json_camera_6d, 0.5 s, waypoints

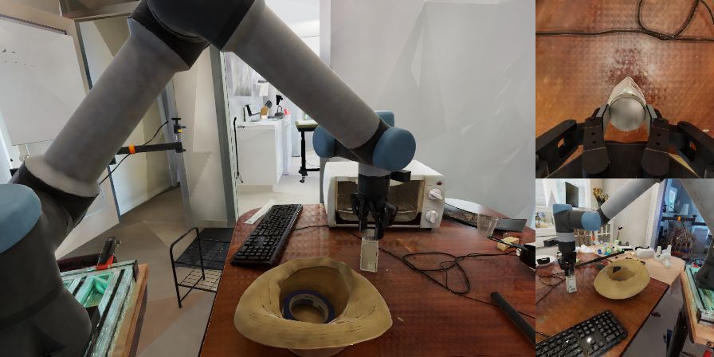R 271 135 710, 5 96 27, 46 22 -86, 41. Camera 455, -5 -96 -28
{"arm": {"position": [0.271, 0.135, 0.710], "rotation": [0.884, -0.172, 0.435, 0.465, 0.220, -0.858], "gripper": 0.041}}

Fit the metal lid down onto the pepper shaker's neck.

{"arm": {"position": [0.271, 0.136, 0.711], "rotation": [0.882, -0.172, 0.439, 0.469, 0.220, -0.856], "gripper": 0.062}}
